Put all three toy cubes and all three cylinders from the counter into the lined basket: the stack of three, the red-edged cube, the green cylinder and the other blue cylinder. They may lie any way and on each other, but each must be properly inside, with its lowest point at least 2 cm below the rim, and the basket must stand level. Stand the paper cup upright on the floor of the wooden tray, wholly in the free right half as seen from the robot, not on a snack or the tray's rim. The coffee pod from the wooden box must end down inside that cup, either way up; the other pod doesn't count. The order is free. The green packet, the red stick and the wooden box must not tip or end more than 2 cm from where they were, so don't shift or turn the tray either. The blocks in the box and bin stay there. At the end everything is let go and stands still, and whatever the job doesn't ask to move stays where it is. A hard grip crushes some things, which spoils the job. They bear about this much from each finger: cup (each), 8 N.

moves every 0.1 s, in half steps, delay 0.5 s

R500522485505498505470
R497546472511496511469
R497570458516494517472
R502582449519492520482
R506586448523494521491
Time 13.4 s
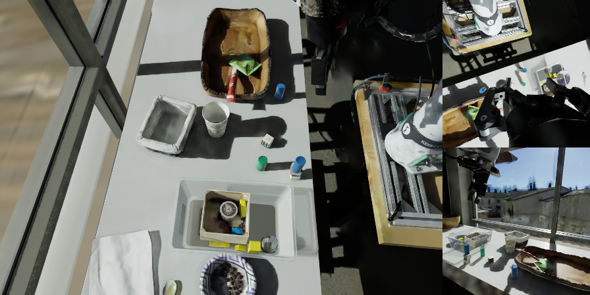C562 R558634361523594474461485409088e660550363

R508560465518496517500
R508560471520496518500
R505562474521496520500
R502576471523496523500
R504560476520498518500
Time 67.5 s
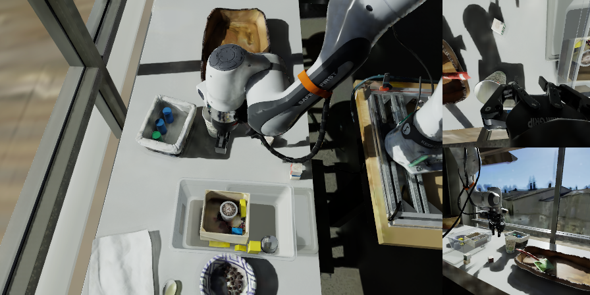C562 R506698357500600499482499402057e602563364

R563490476500504508500
R570492474500504506500
R554490476500506508500
R556490476500506508500
R559488475498506508500
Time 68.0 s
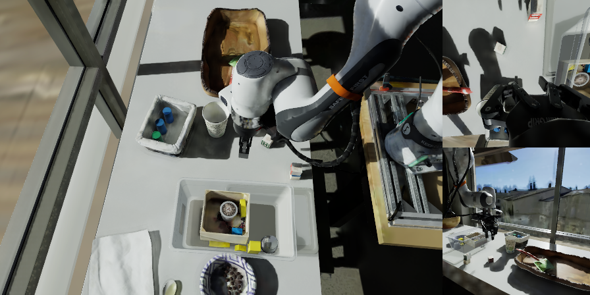C562 R519699354501600500485500401057e610558363

R568490471498506508500
R551488473498506508500
R554490471498506508500
R550490470496506507500
R545492471496506507500
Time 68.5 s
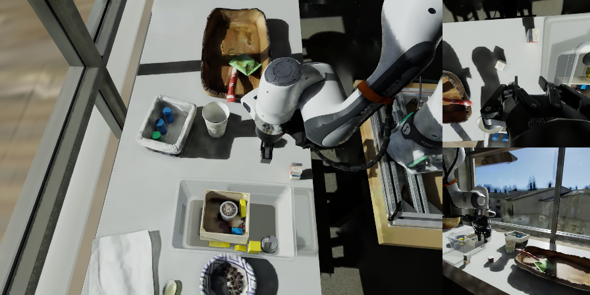C562 R535700351502600501488501401057e619554362

R537490471496506507500
R524490473496506507500
R513490477495508509500
R504492476495508509500
R500494479495508509500
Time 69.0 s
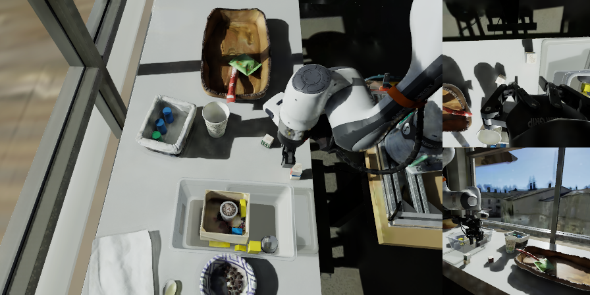C562 R549701348504600502490502401057e627552361

R496496478495508509500
R492496477495508509500
R490496476495510509500
R490494476495510509500
R486492477497510510500
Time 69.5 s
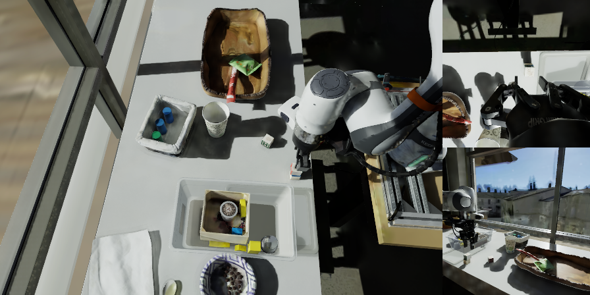C562 R558702347505600502491502400057e632550360

R481490480497510510500
R476488481497510510500
R472488482495508509500
R472488482495508509500
R472490482495508509500
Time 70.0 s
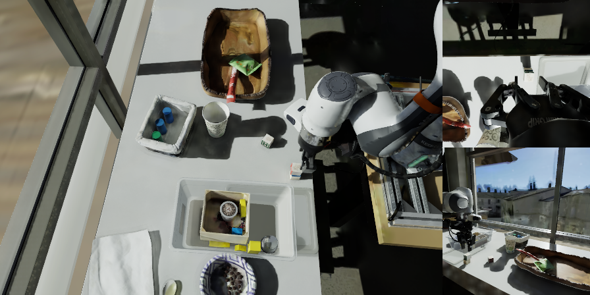C562 R561703346505600502491502400057e633550360

R475490485496508507500
R482494491498506506500
R487496496
R492498500
R496500501
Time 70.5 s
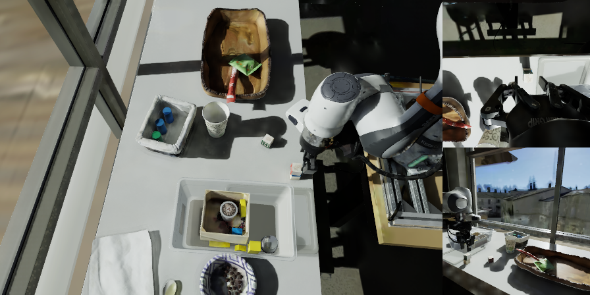C562 R560702344502600501489501401057e634550360

hold
hold
hold
hold
R499522502
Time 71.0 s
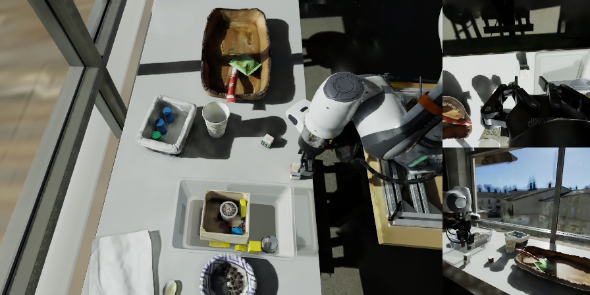C562 R558701343500600500487500401057e634550360

R499538502501496498500
R499550502
R499550502
R497546503
R495540503
R495534505500496500500
R495530505
R495530505
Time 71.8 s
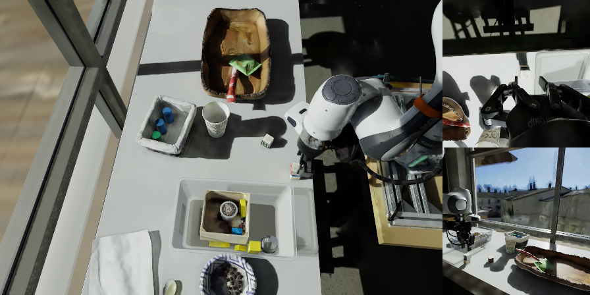C562 R558706343500600500488500401057e630551360

R495528505
R495528505
R495522503
R495516503
R495510503
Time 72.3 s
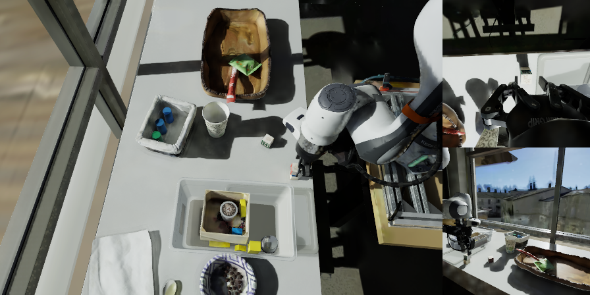C562 R558711343500600500489500401057e623553360

R495508503
R495506503500498500460
R497506503500498500460
R499504504500500500460
R499504504500500500460
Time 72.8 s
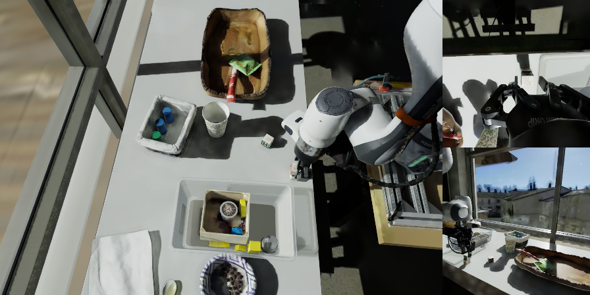C562 R558713343501600500489500401057e620554360

R499502504500500500464
R501500502500500500470
R502500501500500500470
R502500499500500500470
hold
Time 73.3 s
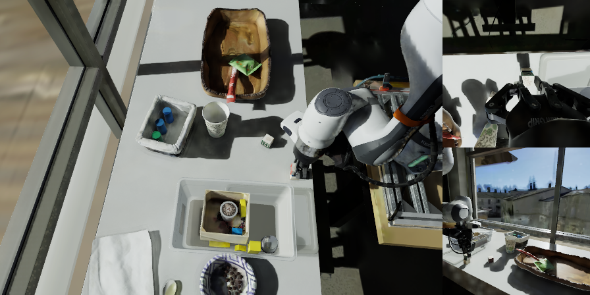C562 R558714343500600500490500401030e619554360

hold
hold
hold
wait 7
R486480506
R468460510
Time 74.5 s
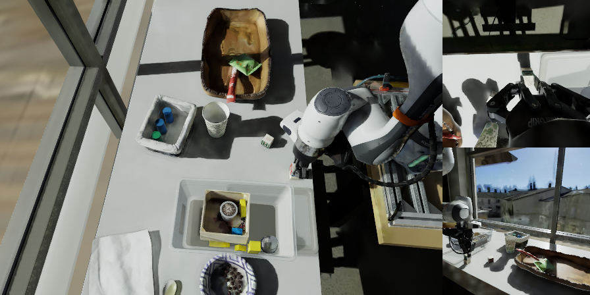C562 R557714344500600500490500401030e619554360

R443448519
R423442524501502498490
R411442527501502498490
R432454521
R430464522499502496490
R427470525
R413472528497502495490
R427480523498500493490
R423482522498500493490
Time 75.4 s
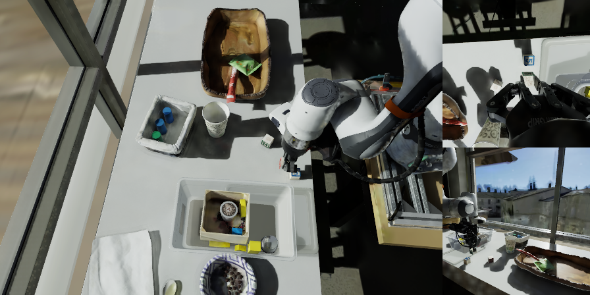C562 R545706347498600501486501401030e619554361

R419484521496500493490
R410480525495500495490
R426484521495498495490
R423484522497500495490
R419482521498500493490
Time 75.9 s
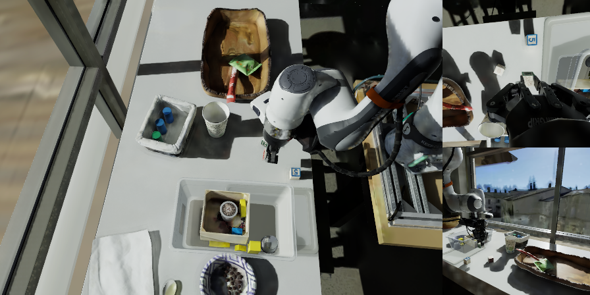C562 R533703351498600501483501401030e616555362

R409478522498500493490
R424480518498498493490
R420482519497498495490
R417482521495498495490
R408478524495500495490
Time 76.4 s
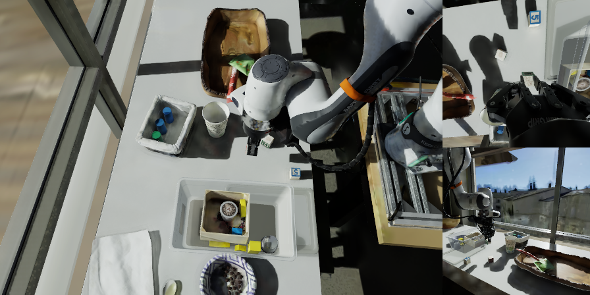C562 R518700356498600501480501402030e609559364

R426480519495498495490
R422480518495498495490
R419480517496498493490
R408476518495500495490
R423480514495498495490
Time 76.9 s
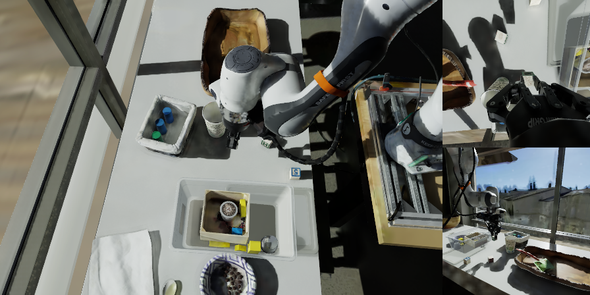C562 R504697361498600502478501402030e602563365

R419480515495498495490
R417480516495498495490
R406476518495498495490
R422480512495498495490
R418490512495498495490
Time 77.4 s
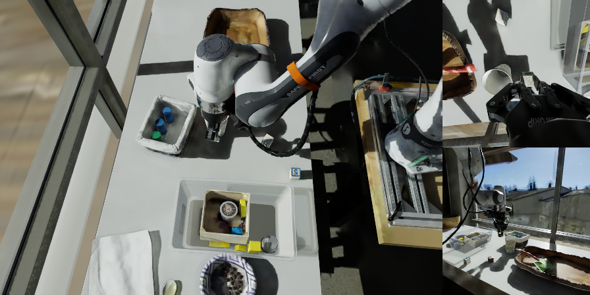C562 R492694365498600502475501403030e596568366

R414500511493498494490
R405506515493500496490
R423504510493498496490
R430526506495496496490
R437546501495494496490
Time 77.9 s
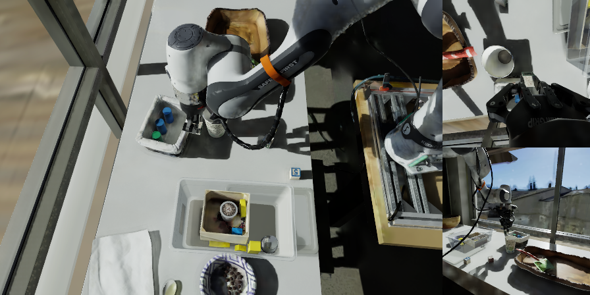C562 R477692370499600503472502404030e587577368

R437562501495494496490
R451550497495494495490
R464554496495492495490
R475550491495492496490
R482546489495492496490
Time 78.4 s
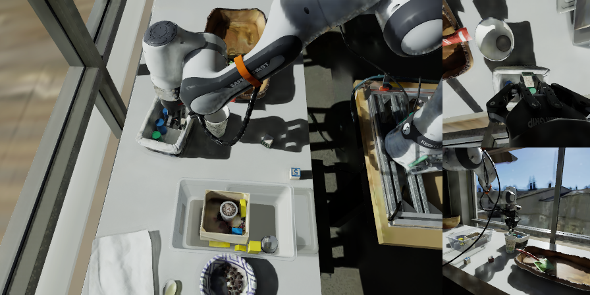C562 R465697374499600502470502405030e579588369

R484536489496492499490
R484528489496492499490
R484520489496492501490
R484516489496492501490
R485508487496492501490
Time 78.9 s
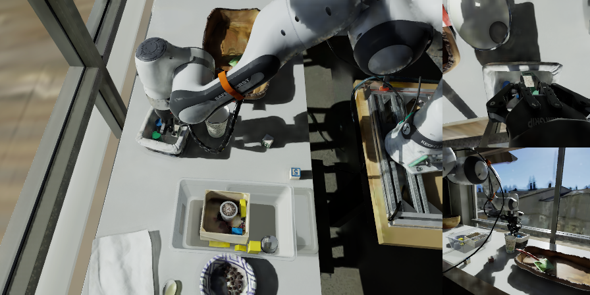C562 R461709375500600502469502405030e573599370

R485506487496492501490
R485506487497492503490
R485508487497492503490
R487510488497492503490
R489506489496492501490
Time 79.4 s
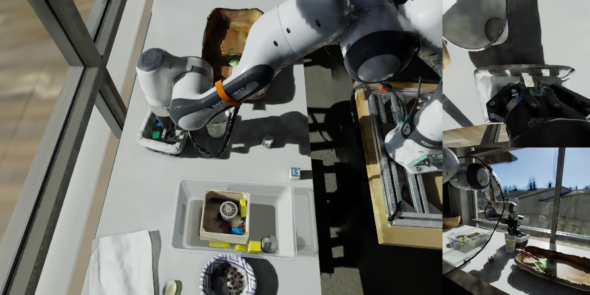C562 R461716375502600501469502405030e571604370

R489500489498492501490
R489494489498492501490
R491496489496492501490
R491496489496492501490
R491496489496492501490
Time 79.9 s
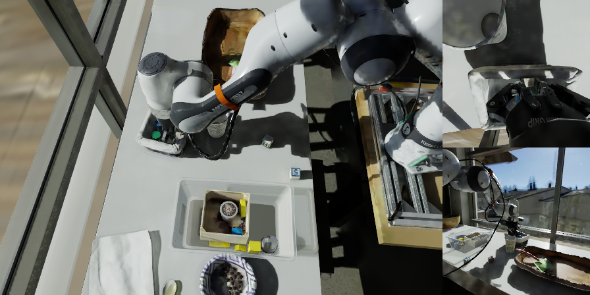C562 R461719375501600501469502405030e571605370

R491496489498494499490
R494496492
R496496493
R502496494
R504496499
R505496504
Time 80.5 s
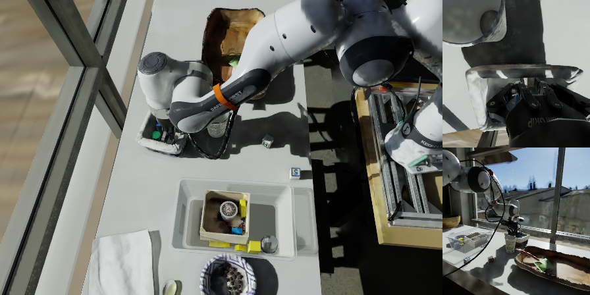C562 R460719374500600499471500404030e570606370

R505496504
R503498503
hold
hold
hold
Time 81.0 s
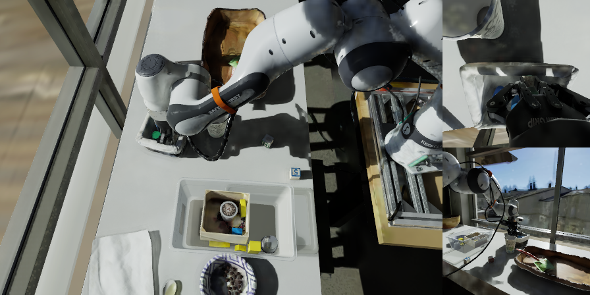C562 R459718373501600500472500404030e570607368

hold
R502500501499500502514
hold
hold
R502500501499500502496
R502500501499500502490
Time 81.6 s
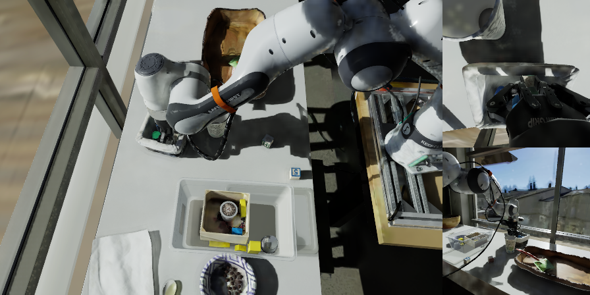C562 R459718373501600500472500404030e570607368

R502500501499500502491
hold
hold
R503496497
R503496497
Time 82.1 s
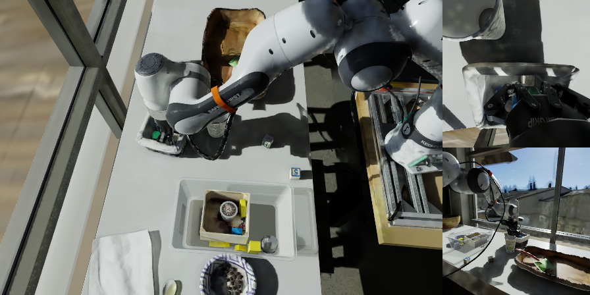C562 R459718374501600500472500404033e570607368

R503494497
R501496498
hold
hold
hold
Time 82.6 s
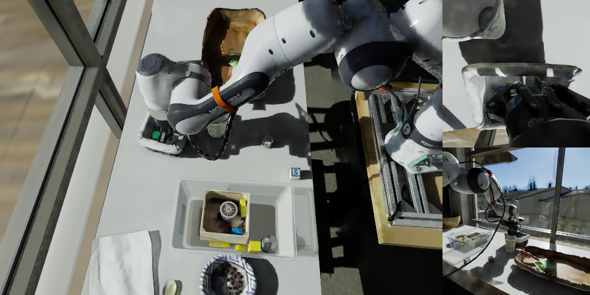C562 R459719374500600500472500404034e570607369

R500474500
R500448500
R514406495
R531374492
R571372482500496494524
R605380473500494494524
R625418468500492492521
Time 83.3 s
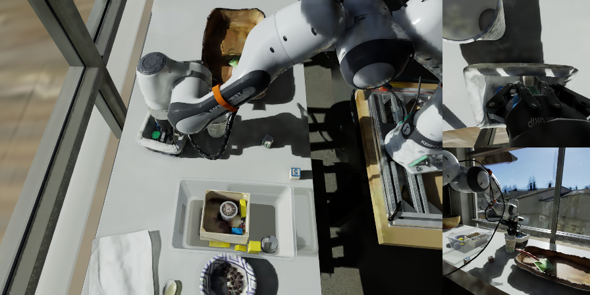C562 R459715373499600500472500404034e572602369

R633452468502492494512
R629478469501492496500
R597494481502494499500
R590500481502494499500
R586500480502492501500
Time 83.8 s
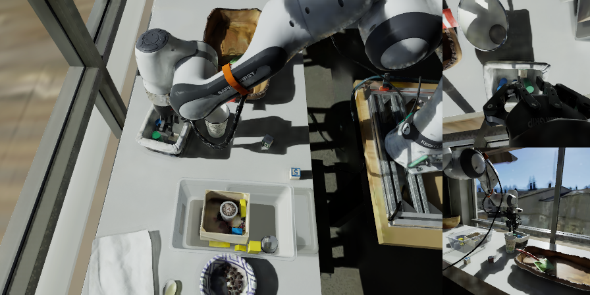C562 R468695369499600499475499403056e580587368

R591500478502492501500
R571496482503494503500
R574492481503494503500
R576492480503494503500
R585494478503492503500
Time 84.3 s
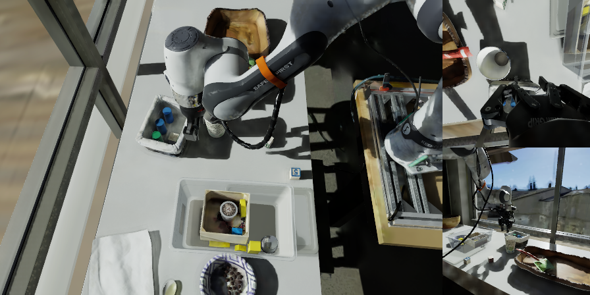C562 R485694365502600499478499402057e590573367

R565492483503494503500
R567492483503494503500
R569490482503494503500
R579492478501492502500
R559492483501494502500
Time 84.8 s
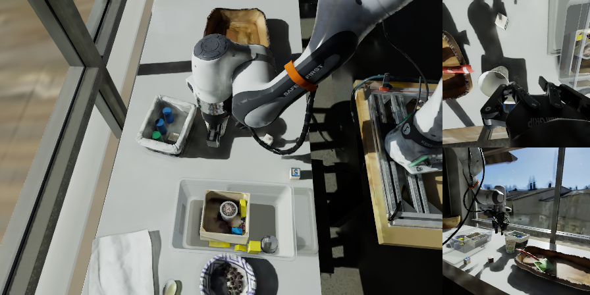C562 R501695360502600499482499402057e600565365

R561490482501494504500
R564490478501494504500
R576492473501494504500
R556490478501494504500
R558488477501494504500
